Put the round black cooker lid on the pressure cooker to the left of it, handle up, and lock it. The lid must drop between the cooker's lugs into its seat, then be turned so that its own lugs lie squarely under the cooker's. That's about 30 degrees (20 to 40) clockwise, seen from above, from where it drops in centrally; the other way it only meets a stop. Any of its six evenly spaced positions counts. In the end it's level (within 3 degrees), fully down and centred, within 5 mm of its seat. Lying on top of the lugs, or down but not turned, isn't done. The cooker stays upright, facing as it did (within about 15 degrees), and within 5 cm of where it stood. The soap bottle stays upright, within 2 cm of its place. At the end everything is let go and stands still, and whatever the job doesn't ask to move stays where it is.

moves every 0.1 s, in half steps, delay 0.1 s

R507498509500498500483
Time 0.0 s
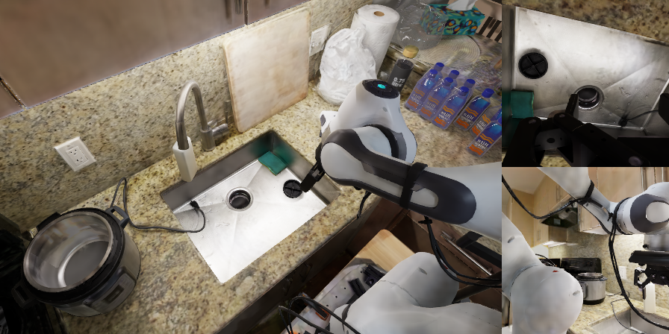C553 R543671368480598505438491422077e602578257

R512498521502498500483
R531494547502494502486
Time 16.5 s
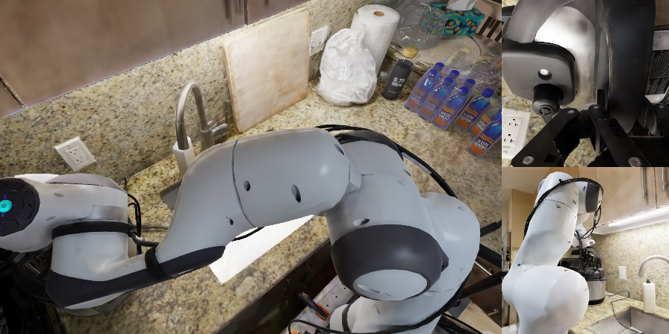C553 R394651318460588526447501415028e538578298

R482524506496500496490
R488528505495500494490
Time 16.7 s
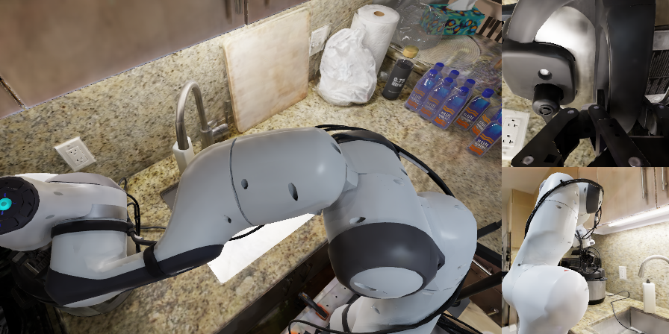C553 R393651318460588525447501415028e537578299

R490530503495500492490
R494530501495500492490
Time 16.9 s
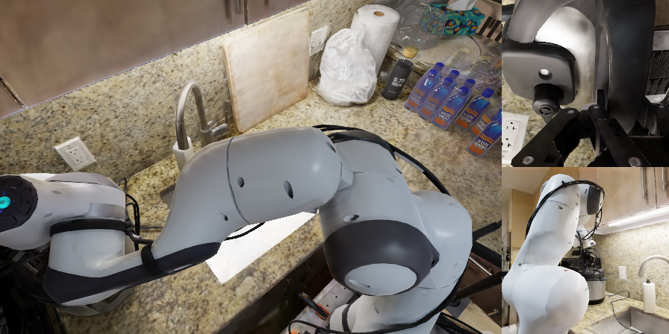C553 R392652319461589525447500415028e536579300

R496532500495500494490
R498528498495500494490
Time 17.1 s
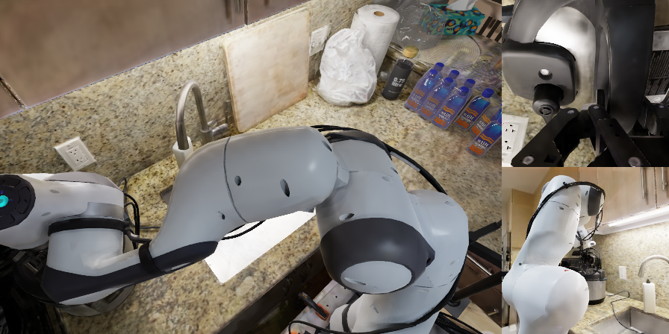C553 R392654319462589524447501415028e535580300

R500522498
R500522496
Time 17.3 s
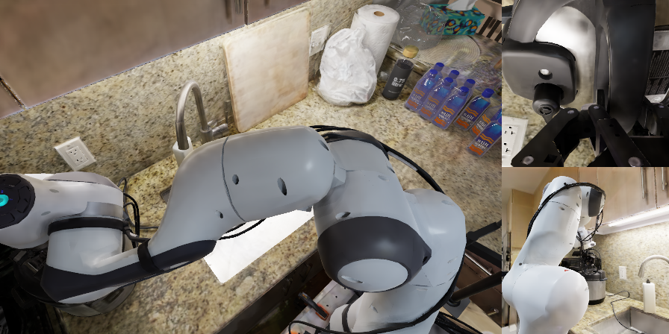C553 R392654319463590524447500415028e535580301

R500520496
R500520496
R500520496
R500520496
R500520496
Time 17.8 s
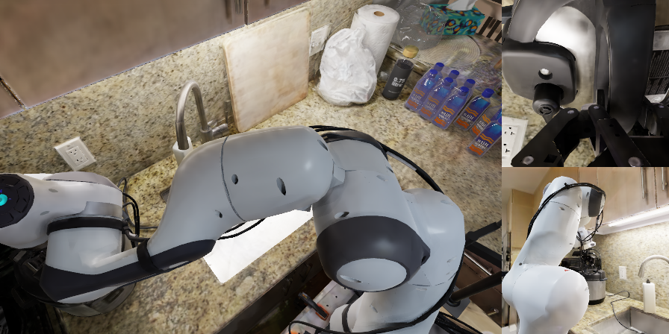C553 R392655319463590524447501415028e535580301

R502518496
R502516496
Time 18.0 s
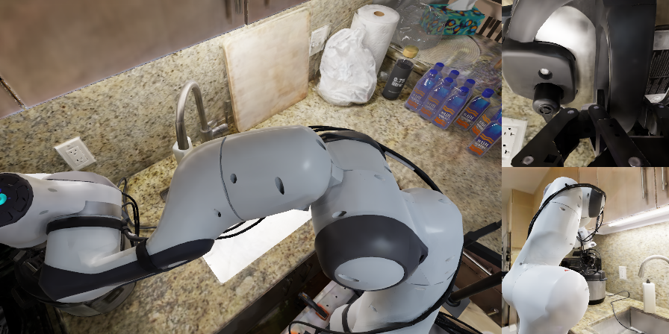C553 R392655319463590523447501415028e534581301

R504514496
R504514496
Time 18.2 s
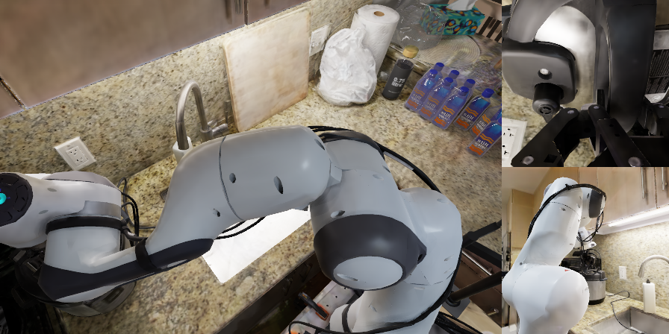C553 R392655319463590523447500415028e534581301

R504514496
R504514496
R504514496
R502514498498506498490
R500512500498510498490
R500510502498520498490
R500508502498530500490
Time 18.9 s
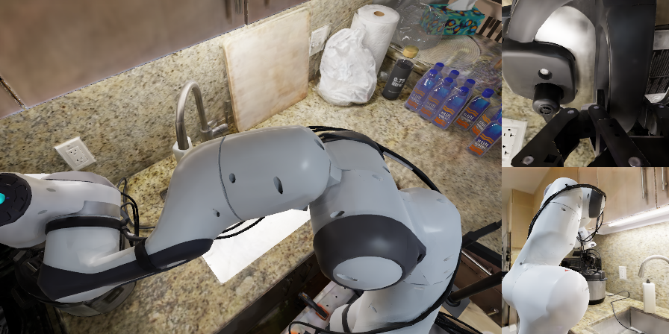C553 R392655319464590524446501416028e534581301

R500508504500540500490
R500508504500546500490
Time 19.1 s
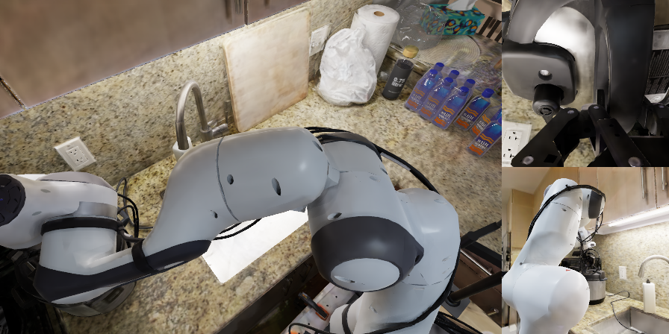C553 R392655319466591525442500419028e533581301

R502508504500548500490
R502508504500550502490
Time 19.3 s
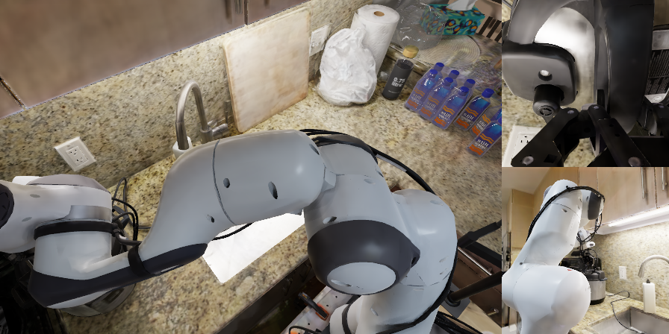C553 R392655319469591528434500425028e532582300

R503508506502550502490
R503508506502550502490
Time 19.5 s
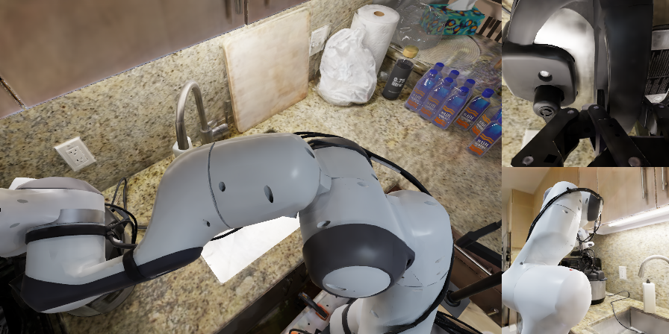C553 R392655320472591531427500432028e530583299

R503508506502548502490
R503508506502546502490
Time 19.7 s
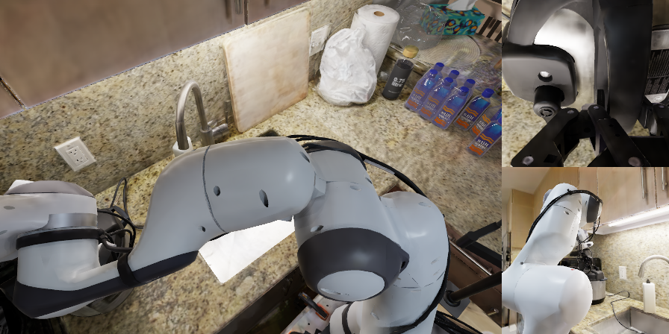C553 R392655320475591534420500440028e528584299

R502508504502542502490
R502508504500536500490
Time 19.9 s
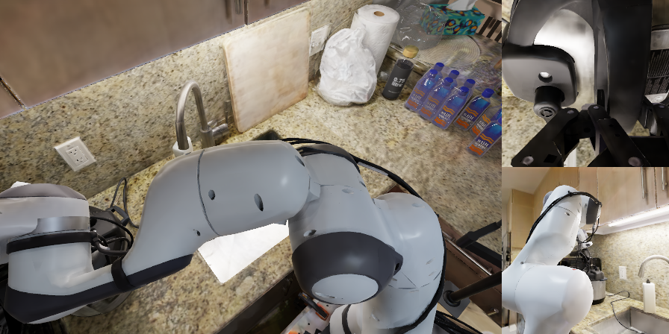C553 R392655320478591536415500448028e527585298

R502508504500530502490
R502506504500524502490
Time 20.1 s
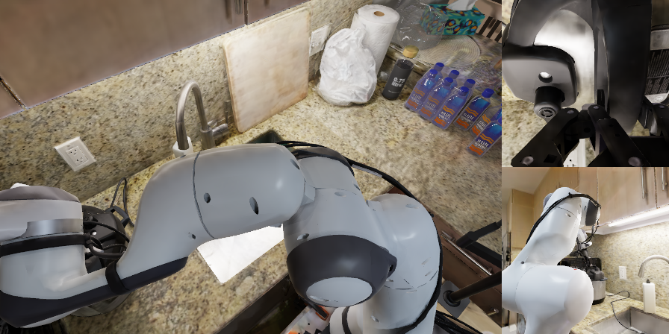C553 R392655320481591537411501454028e525586298

R502506504502518502490
R502506504502514502490
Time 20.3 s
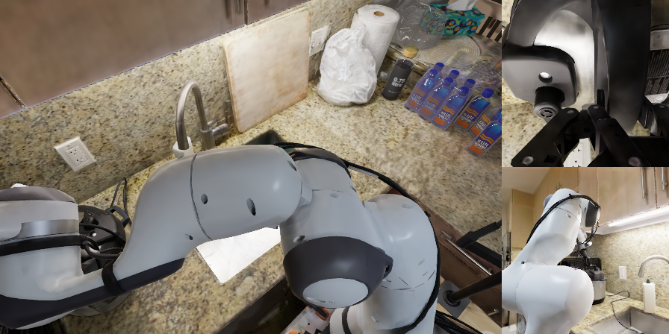C553 R392655320482591538410500457028e524586298

R502506504502510502490
R502506504502510502490
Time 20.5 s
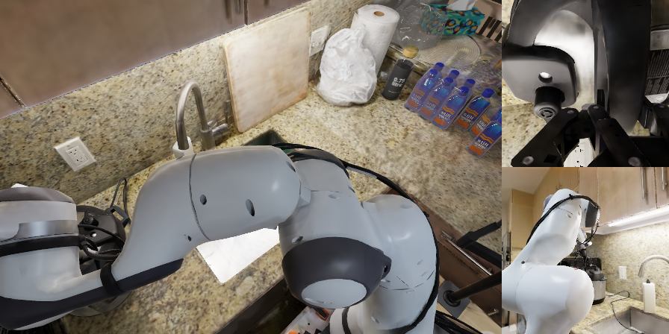C553 R392655320483591538409501458028e524587298

R502506504502510502490
R502506504502510502490
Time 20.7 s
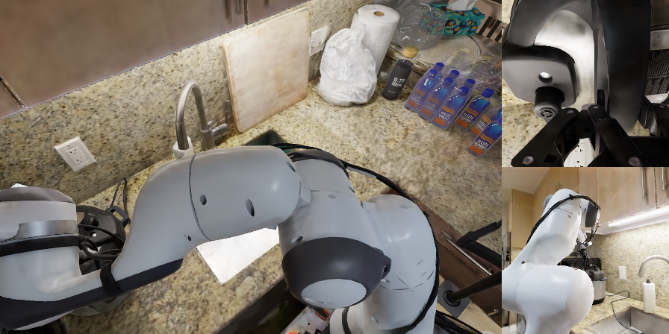C553 R392655320483591538409500458028e524587298

R502506504502508502490
R502506504502506502490
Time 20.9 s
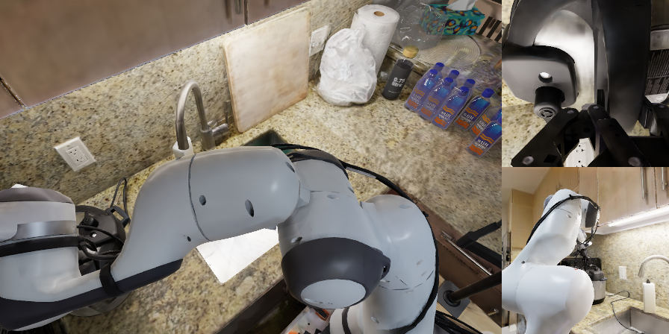C553 R392655320483591538409500459028e524587298

R502506504502506502490
R502504504502506502532
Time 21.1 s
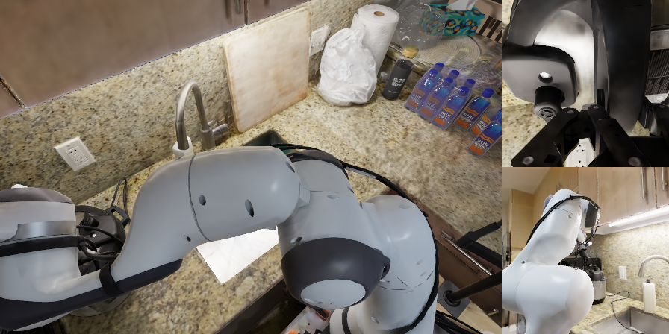C553 R392655320483591538409500459028e524587297

R502502504502506502532
R502500504502506502532
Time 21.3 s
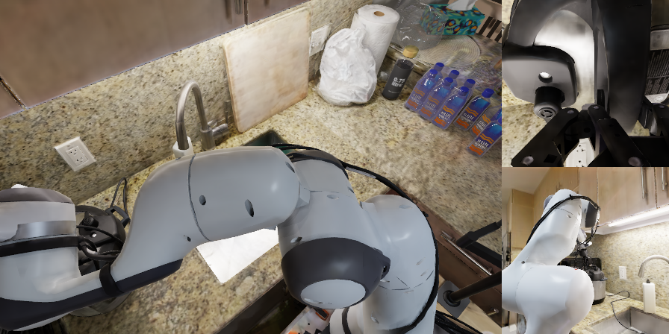C553 R392656320484591539408501460031e524587297

R496492504502504502525
R496478504502502504517
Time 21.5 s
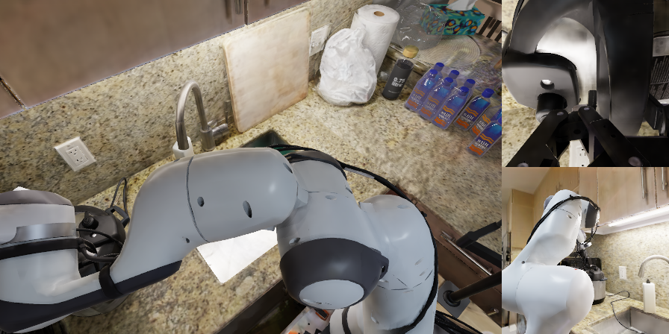C553 R393657319485591538408502461046e523587297

R496470502503502506509
R498452496503502506500
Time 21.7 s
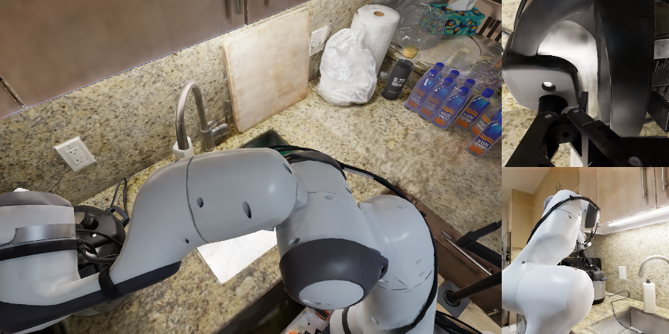C553 R393657319486591539408502461059e523587297

R503438490
R510414477
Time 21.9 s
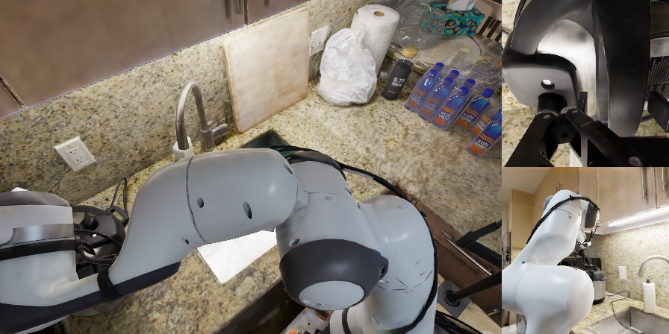C553 R393656319486591539408502461060e523587297

R517396464
R526386455
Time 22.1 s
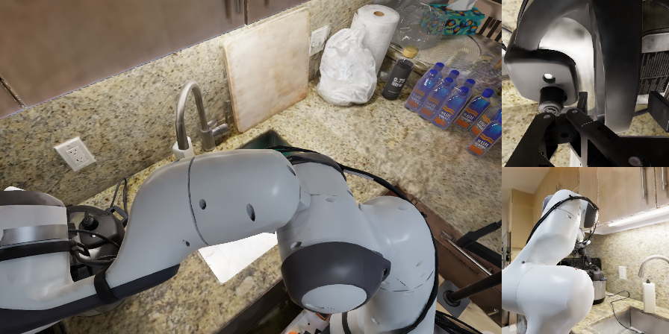C553 R393652317486591540408502462060e524587296

R529384449
R530396455
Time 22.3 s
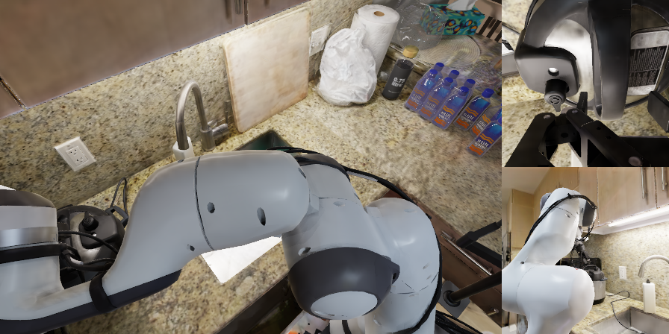C553 R395644313486591540407502462060e525585294

R527412463
R520434476
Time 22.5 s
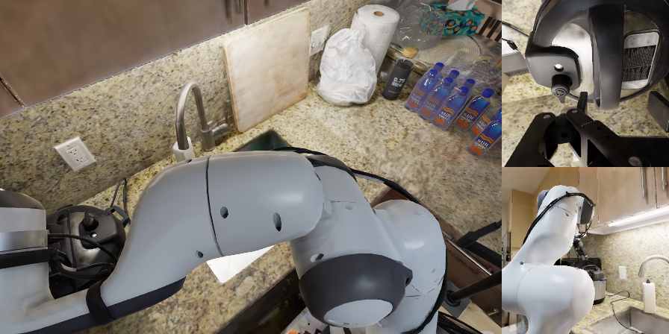C553 R397638309486590540407502463060e527584292

R515452485
R508468495
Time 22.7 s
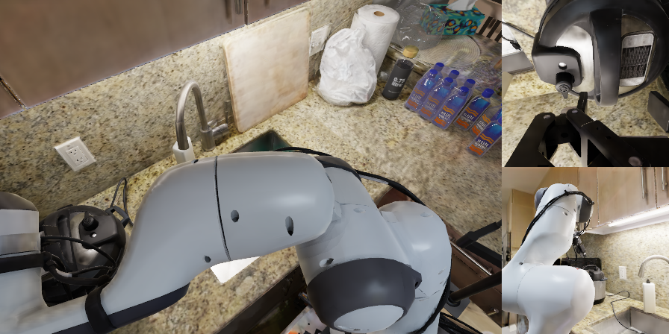C553 R398634307485590540407502463060e528583291

R504476500
R502480502
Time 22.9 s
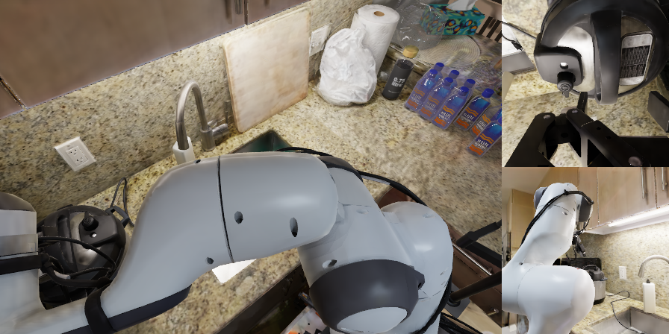C553 R399633307486590540407502463060e528582291

R502480502
R502480502
R502480502
R502482502
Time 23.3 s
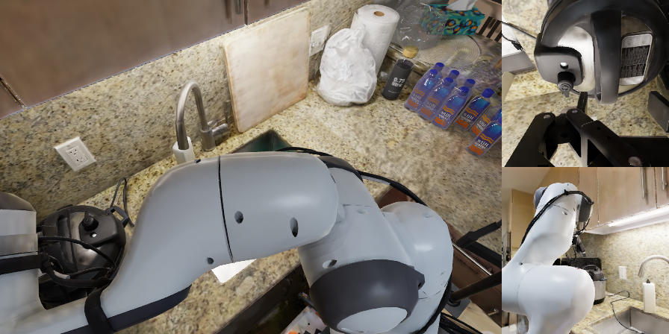C553 R399632306485590540407501463060e528582291

R502486504
R502492504
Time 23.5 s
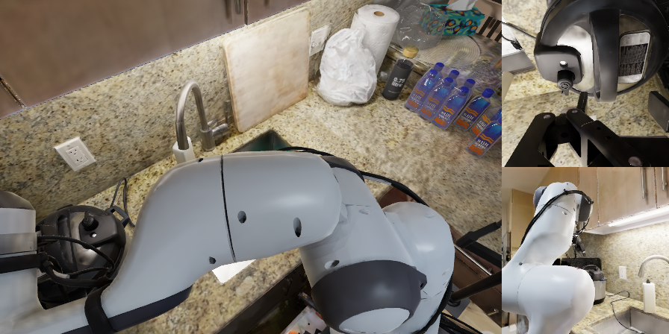C553 R399631306485590540407501463060e529582290

R501500506
R500504504
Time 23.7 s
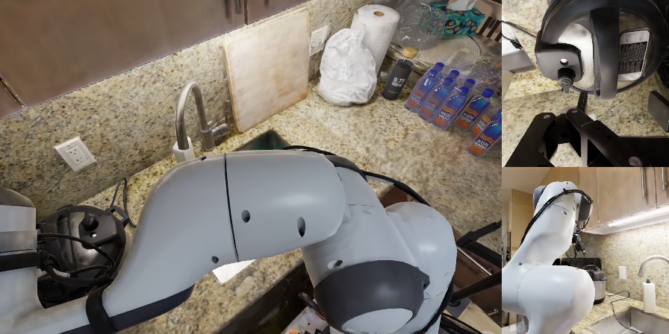C553 R399629307484590540407500463060e529582290

R500506500
R500506498
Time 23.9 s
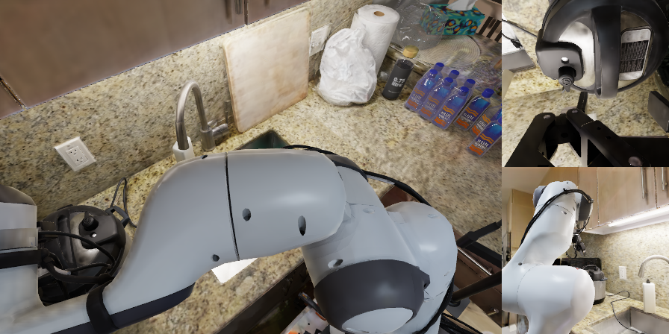C553 R399629307484590540407500462060e530582291

R498506498
R498504498
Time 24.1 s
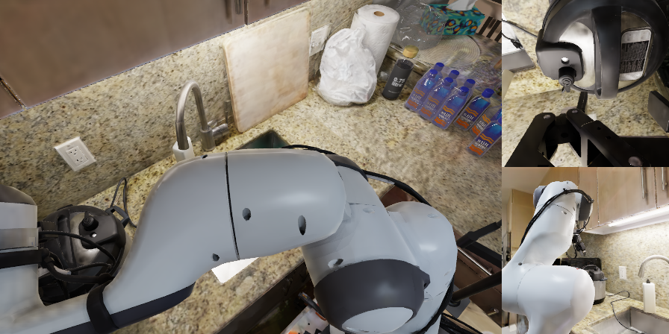C553 R399630307484590540407501462060e530582291

hold
hold
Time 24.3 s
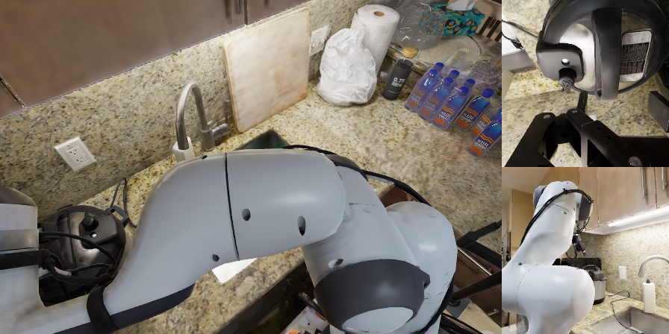C553 R400630307485591540407501462060e530582291

hold
hold
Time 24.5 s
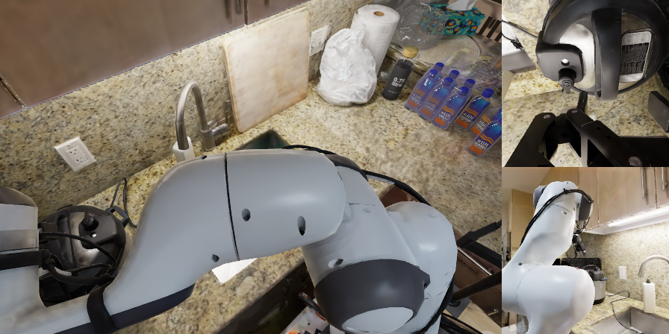C553 R399630307484591540408501462060e530582291

hold
hold
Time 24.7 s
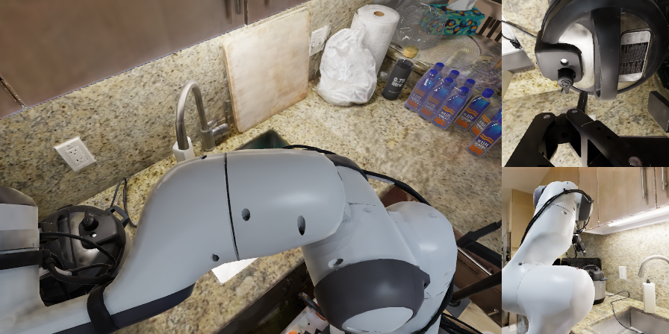C553 R399630307484591539408500462060e530582291

hold
hold
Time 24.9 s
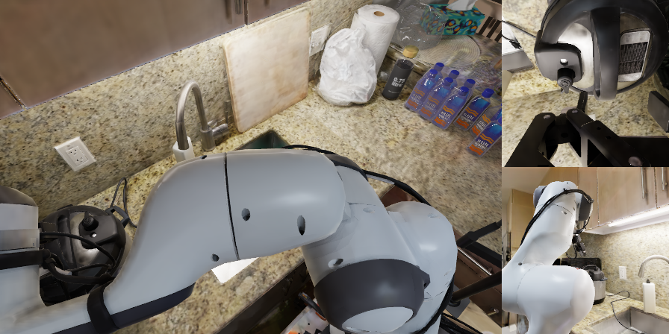C553 R399630307484590539408500462060e530582291

hold
hold
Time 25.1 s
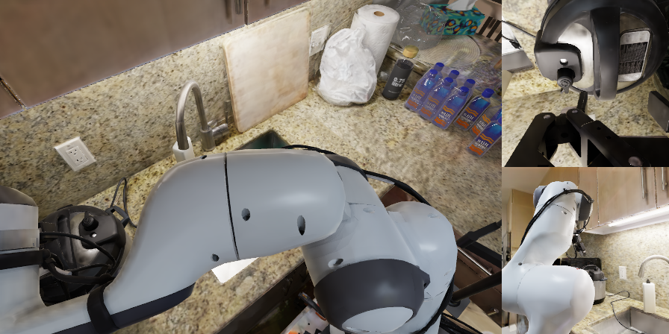C553 R399630307484590539408500462060e530582291

hold
hold
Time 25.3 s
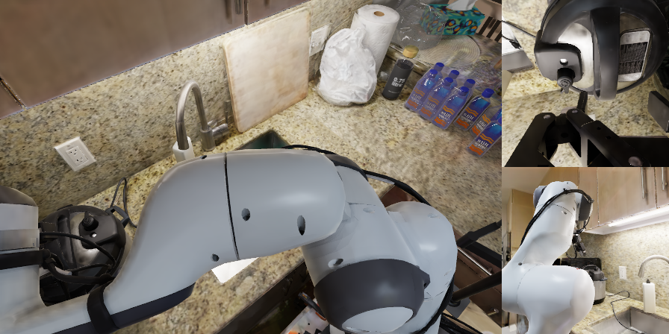C553 R399630307484590539408500462060e530582291

hold
hold
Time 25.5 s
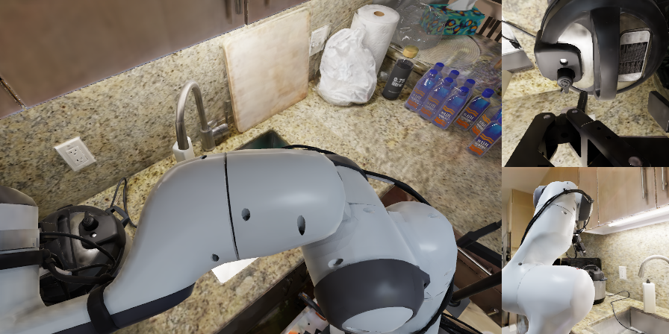C553 R399630307484590539408500462060e530582291

hold
hold
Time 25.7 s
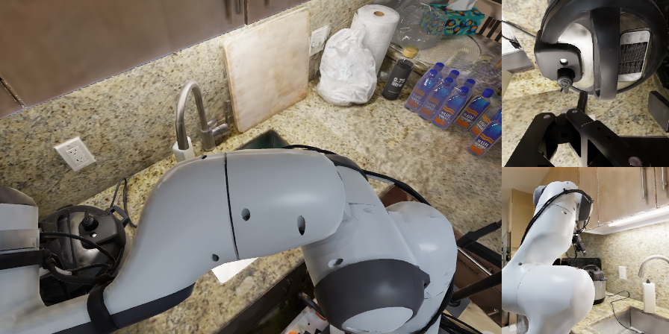C553 R399630307484590539408500462060e530582291

hold
hold
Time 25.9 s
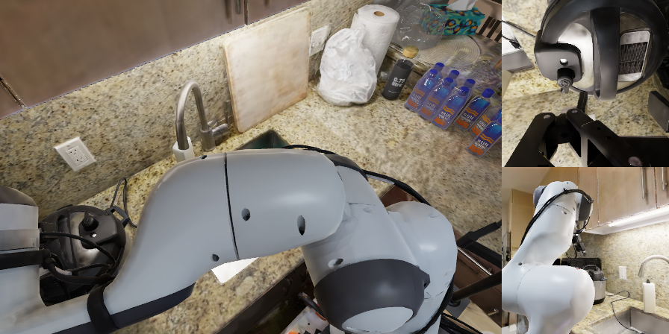C553 R399630307484590539408500462060e530582291

done
